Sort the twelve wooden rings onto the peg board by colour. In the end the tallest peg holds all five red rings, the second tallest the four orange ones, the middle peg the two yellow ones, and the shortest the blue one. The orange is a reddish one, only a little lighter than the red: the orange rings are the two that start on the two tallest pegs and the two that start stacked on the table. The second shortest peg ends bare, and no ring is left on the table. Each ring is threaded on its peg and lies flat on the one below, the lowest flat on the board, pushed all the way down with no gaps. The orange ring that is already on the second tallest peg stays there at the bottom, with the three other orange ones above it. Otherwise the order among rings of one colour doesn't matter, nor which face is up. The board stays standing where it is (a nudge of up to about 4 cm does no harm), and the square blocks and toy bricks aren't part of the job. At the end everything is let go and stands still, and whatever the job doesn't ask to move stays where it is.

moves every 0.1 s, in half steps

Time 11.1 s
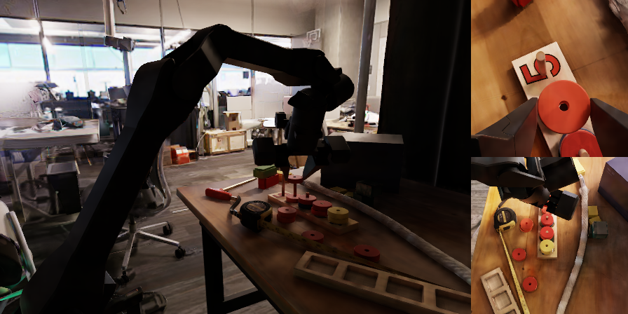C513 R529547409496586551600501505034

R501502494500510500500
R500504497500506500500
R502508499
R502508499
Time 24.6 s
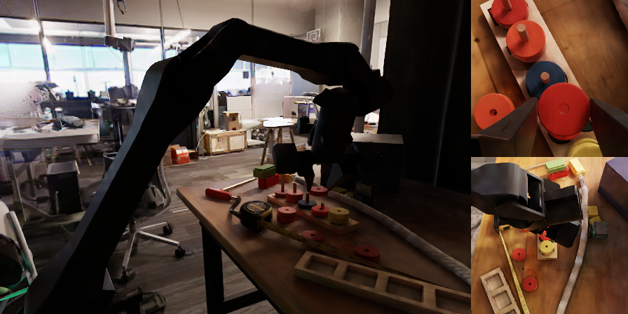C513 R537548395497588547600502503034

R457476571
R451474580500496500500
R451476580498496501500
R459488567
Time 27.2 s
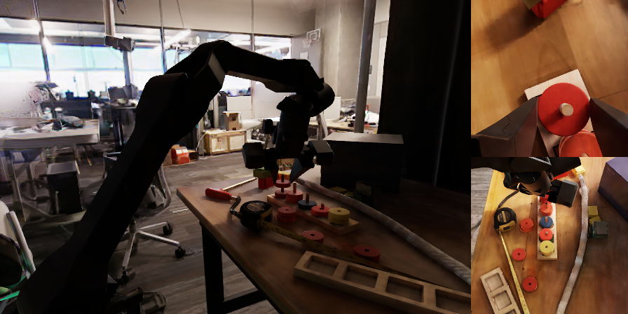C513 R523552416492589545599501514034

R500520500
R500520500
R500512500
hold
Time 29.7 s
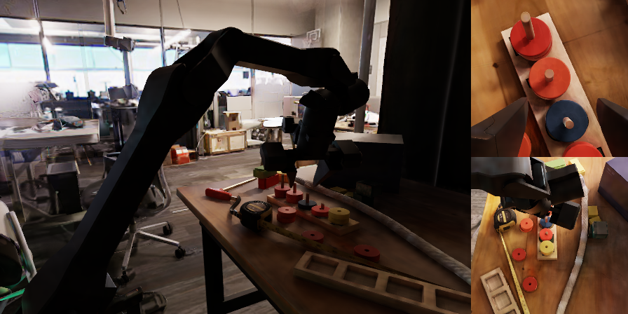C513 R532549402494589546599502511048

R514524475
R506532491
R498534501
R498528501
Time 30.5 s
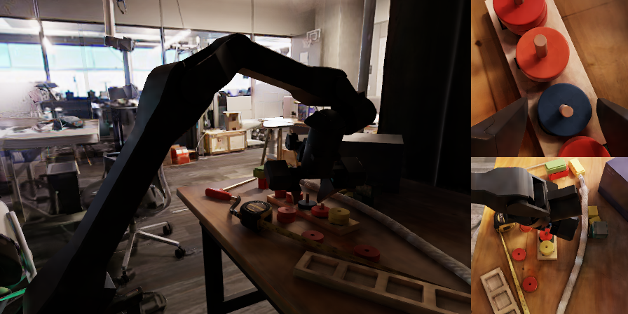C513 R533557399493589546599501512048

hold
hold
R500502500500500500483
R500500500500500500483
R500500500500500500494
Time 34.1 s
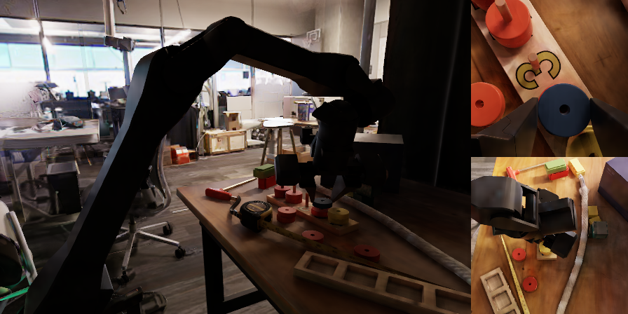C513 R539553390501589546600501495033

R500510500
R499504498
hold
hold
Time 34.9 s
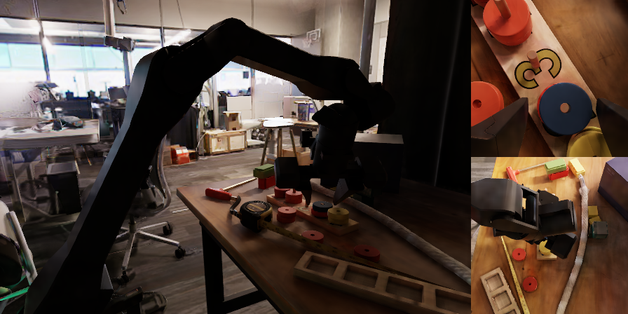C513 R538554390501589546600501495047

hold
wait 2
R500488500500492500500
R500476500500484500500
R509478481500494500500
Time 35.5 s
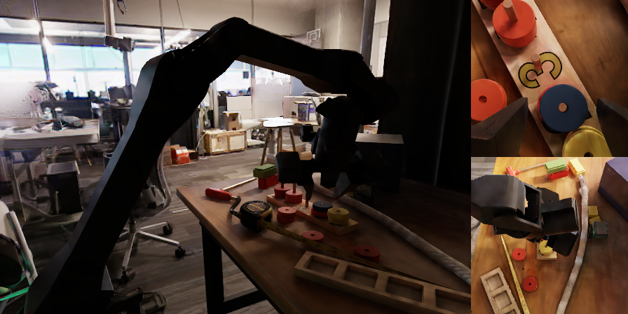C513 R539551389498589546600501501048

R518490463498508501500
R525496456501514502500
R525494456501514502500
R515512472500508500500
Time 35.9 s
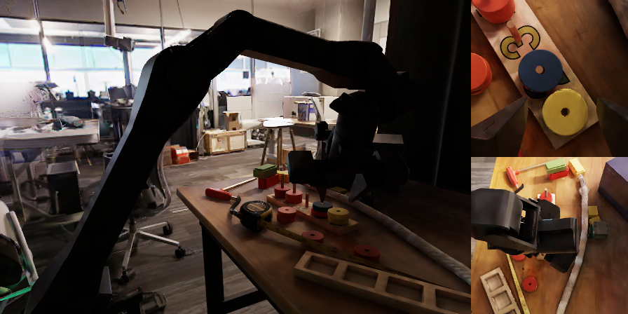C513 R543550381501588547600502493048

R506528491
R498528504
R498518501
R500508500
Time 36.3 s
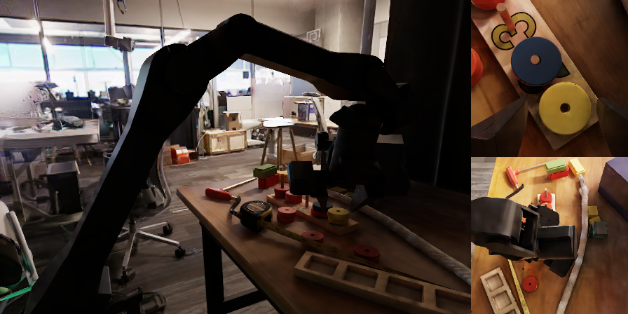C513 R543555381502589546600502493048

hold
hold
hold
hold
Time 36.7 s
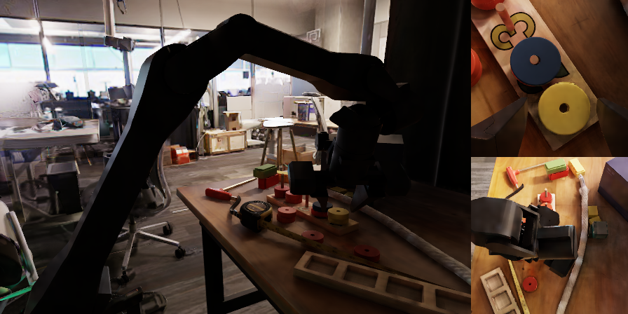C513 R543554381502588547600502493048

R500502500500500500483
R500502500500500500483
R500502500500500500493
hold
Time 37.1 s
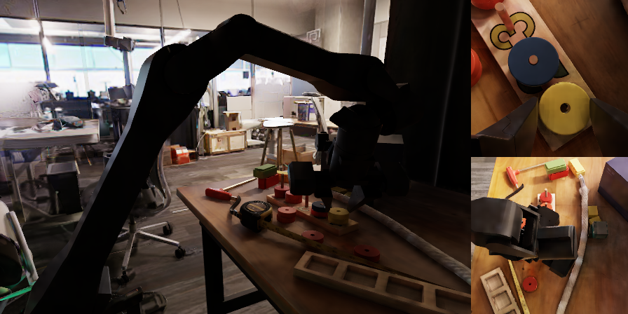C513 R543555381502588547600502493033

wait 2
R500500500500500500507
hold
R500488500
R499476498
R491474516500496500500
R483480531500492500500
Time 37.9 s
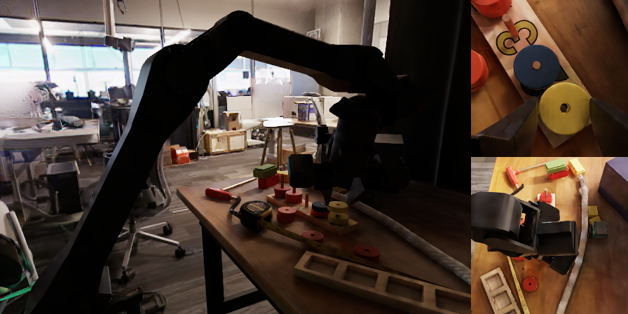C513 R543552381502589546600502493033

R467480555500484500500
R460478565500480500500
R461484564500482500500
R467492555500484500500
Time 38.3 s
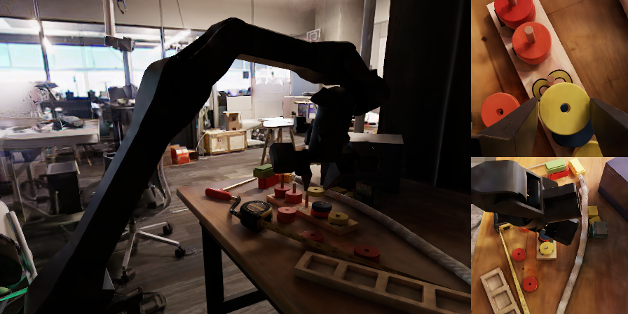C513 R535548395495589546600502506033

R478498538502488499500
R486500525502492499500
R494498512
R498498504
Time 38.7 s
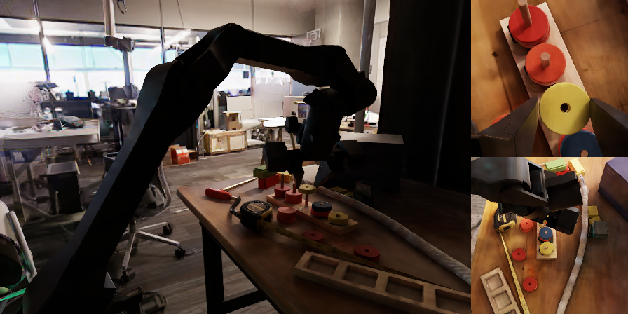C513 R533549399493589546599502511033

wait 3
R500500500
R503500500500504500500
R503504500
R500506500
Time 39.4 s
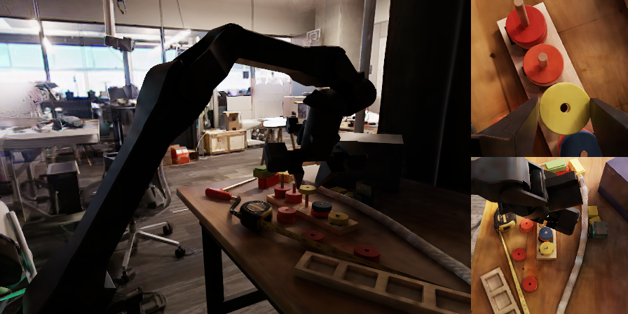C513 R533549399494589546600502509033

R498508501
R500510500
R500510500
R500510500
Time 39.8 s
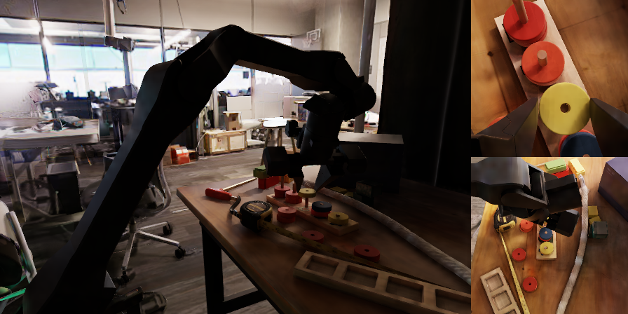C513 R533551399494589546600502509033

R500514500
R500514500
R500518500
R500518500
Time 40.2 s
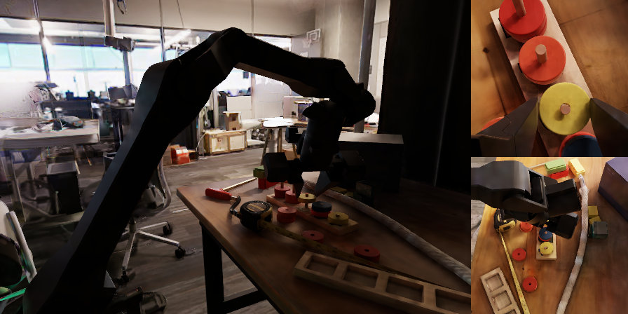C513 R533554399494589546600502509033

R500518500
R500518500
R500512500
hold
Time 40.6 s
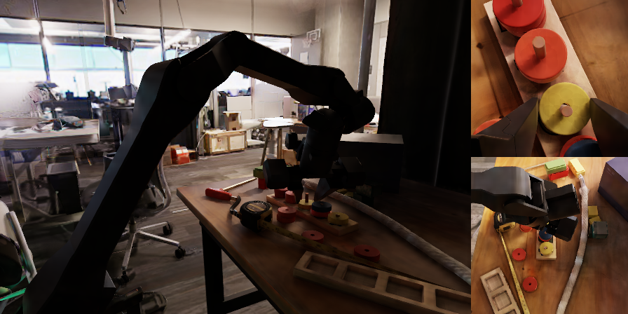C513 R533557399494589546600502509033

hold
hold
R500500500500500500516
R499500498500500500516
R500500500500500500508
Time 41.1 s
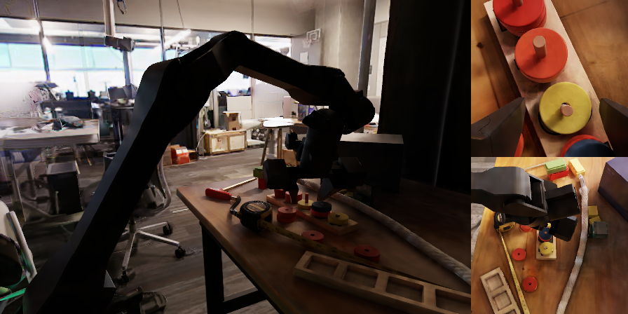C513 R533557399494589546600502509049

hold
hold
hold
hold
R499490498
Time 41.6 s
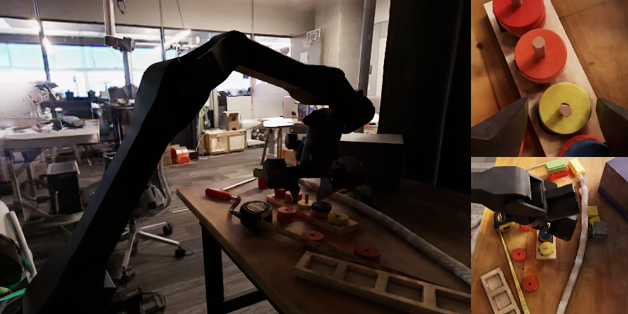C513 R533557399494589546600502509047

R499478498
R500464500500498500500
R500454500
R512474479500502500500
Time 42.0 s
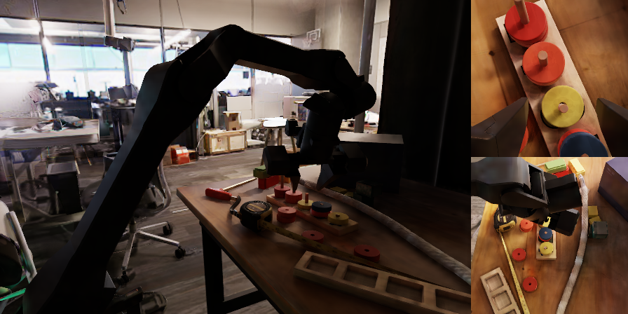C513 R533549398494589546599502510047

R524496461500510500500
R539512436500518500500
R545512425500522500500
R541514433500520500500
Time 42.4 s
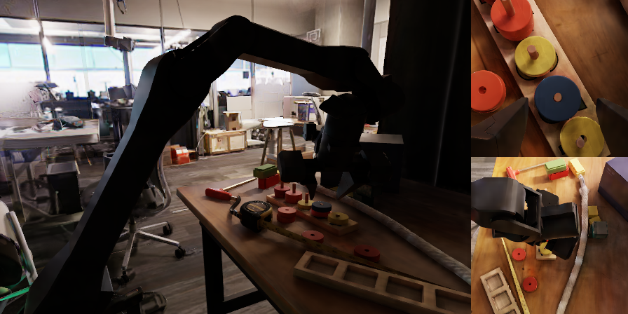C513 R540551386499589546600502498047

R533514445500516500500
R516522474502508499500
R504530492
R498526501
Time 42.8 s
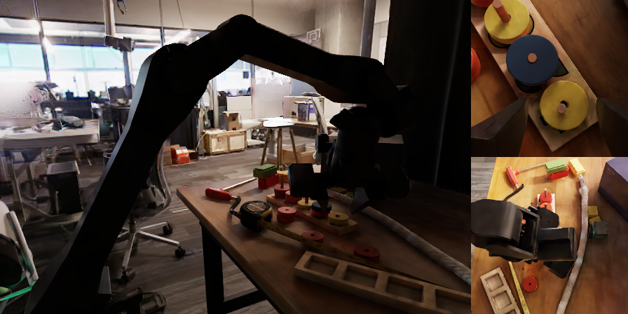C513 R543556381502588547600502493047

R500516503
R501506502
hold
hold
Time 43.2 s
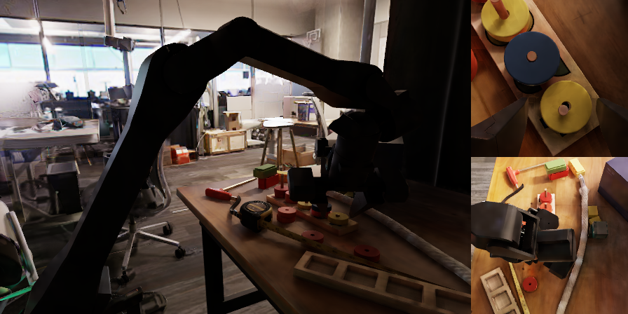C513 R543557381502588547600501493047

hold
R500500500500500500483
R500502500498500501483
R500500500500500500494
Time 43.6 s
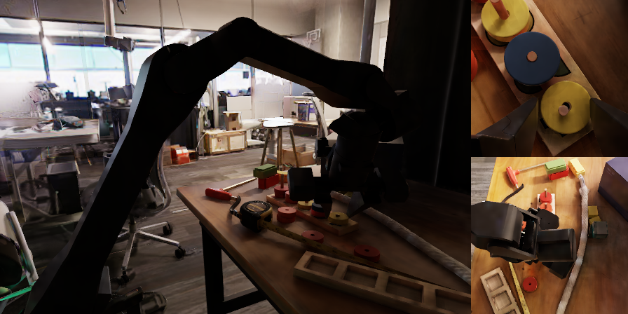C513 R543557381502588547600502493033

hold
hold
hold
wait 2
R500492500
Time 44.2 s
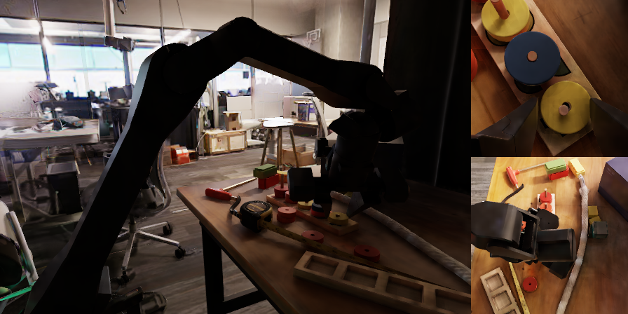C513 R543557381502588547600502493033

R500488500
R500476500
R500470500
R491470516500496500500
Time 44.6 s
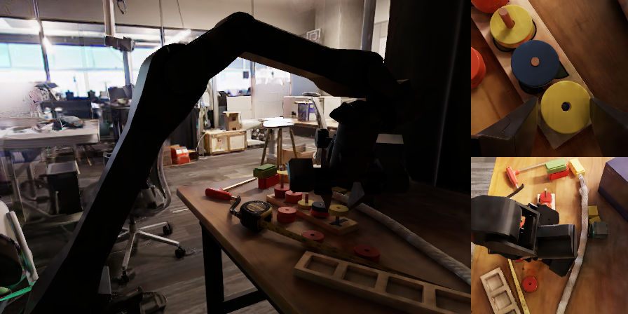C513 R543553381502589547600502493033

R483476529500492500500
R468480552500484500500
R460478565500480500500
R460486565500482500500
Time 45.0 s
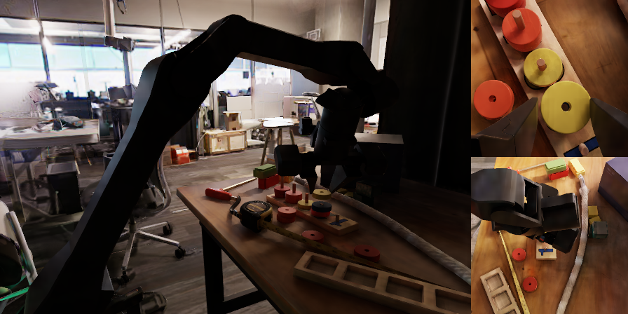C513 R537548392496589546600502504033

R464496557500484500500
R478502538500490500500
R486502525500492500500
R495502511
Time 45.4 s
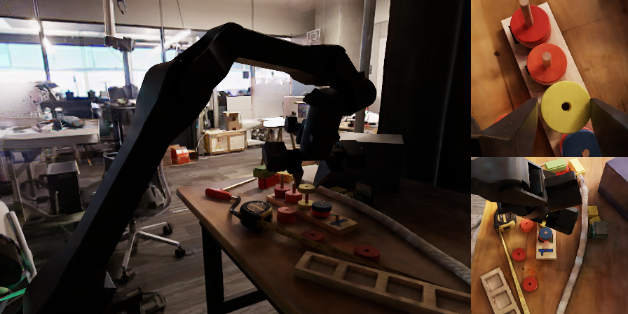C513 R532548399493589546599502511033

R498500504
hold
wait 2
R502500499500504500500
R503502500500508500500
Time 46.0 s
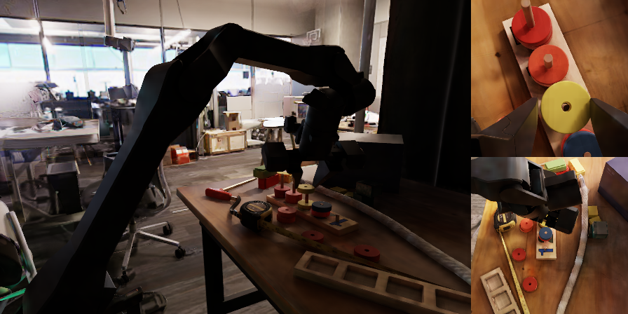C513 R532549399493589546599502510033

R504500499502510499500
R503502498500510500500
R503504500
R500508500
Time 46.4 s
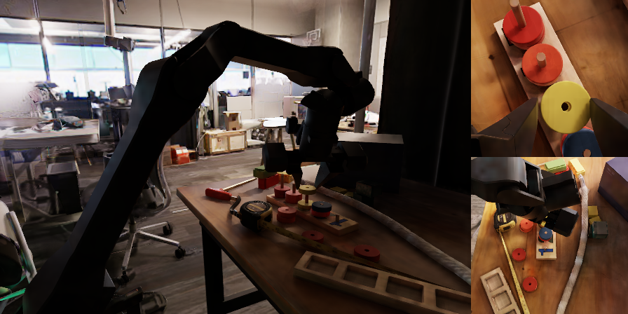C513 R533549399496589546600502505033

R500508500
R500508500
R500508500
R500512500
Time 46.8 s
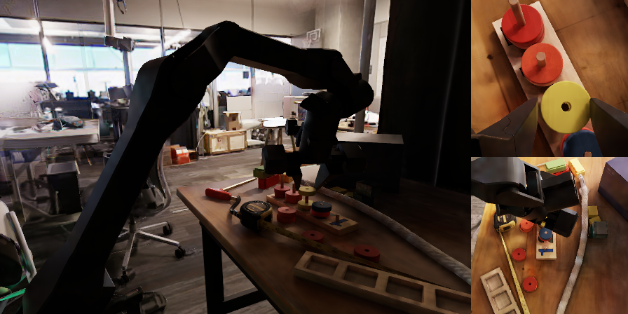C513 R533550399496588547600502505033

R500516500
R500518500
R502516499
R502514499
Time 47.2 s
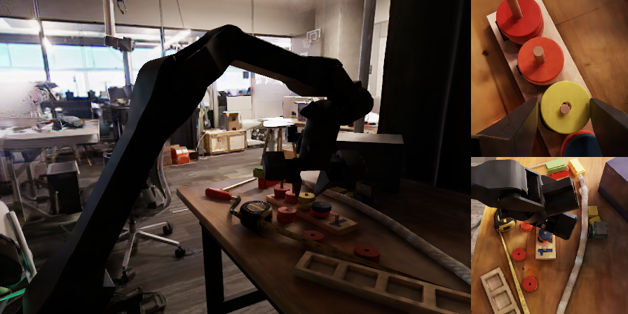C513 R533553399496589546600502505033

R500510500
R500504500
hold
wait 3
R500502500500500500515
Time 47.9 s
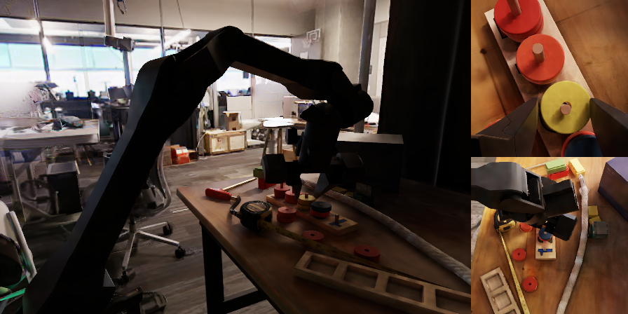C513 R533554399496589546600502505037

R501500502499500498515
R500498500500500500509
hold
hold
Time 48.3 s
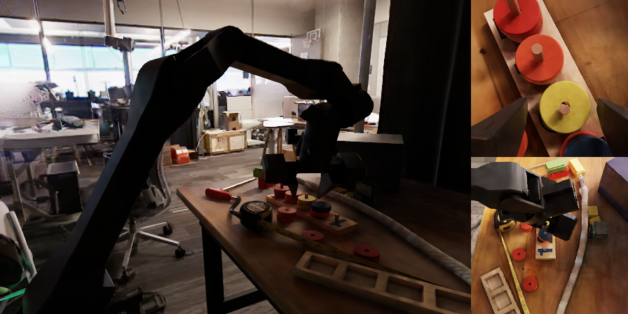C513 R533554399496589546600502505048

hold
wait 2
R500494500500498500500
R500488500500494500500
R500476500499492498500
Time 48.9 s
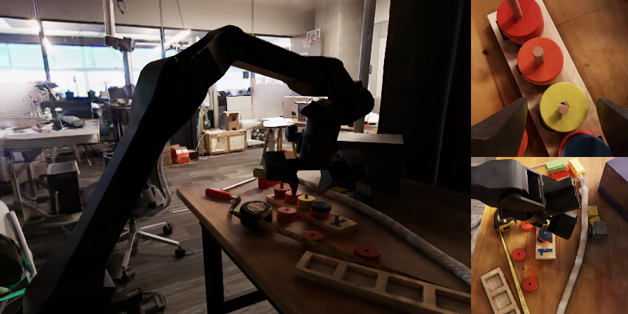C513 R533552399495589546600502507048

R498468501499488498500
R509480481500498500500
R524498464500508500500
R530510455501514502500
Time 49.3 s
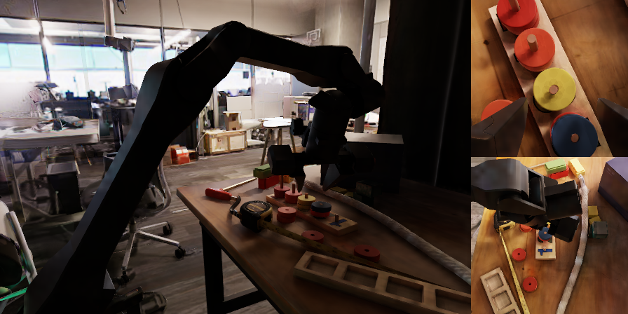C513 R536550394495589546600502507048

R528506456501512502500
R516516474500506500500
R504530492
R498528501
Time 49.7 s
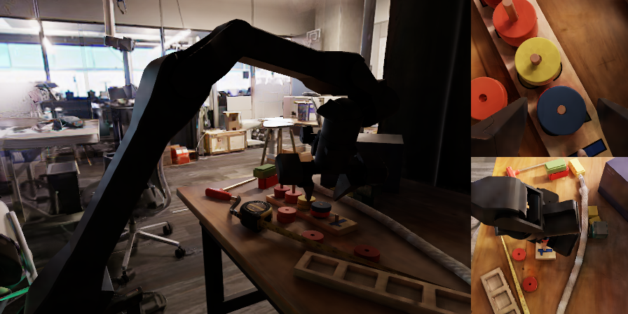C513 R538553390497589546600502503048

R500518500
R502508499
hold
hold
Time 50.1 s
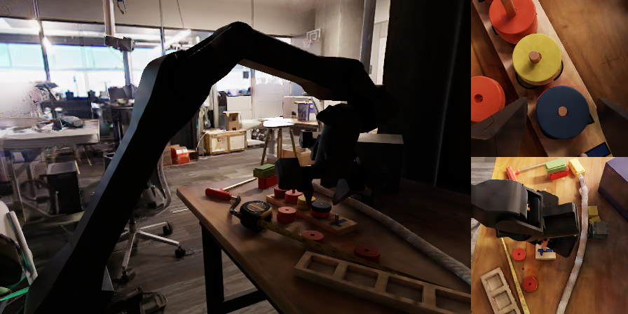C513 R538555390497589546600502503048

hold
R500502500500500500482
R500500500500500500482
R499500498500500500494
hold
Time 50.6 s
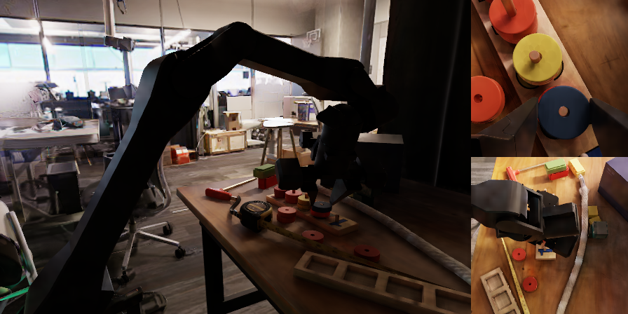C513 R538555390497589546600502503033

hold
hold
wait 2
R500494500
R500488500
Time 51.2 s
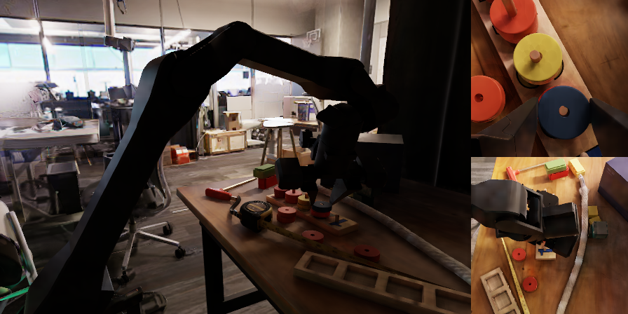C513 R538554390497589546600502503033

R500474500
R500466500
R508482487500506500500
R515502472500510500500
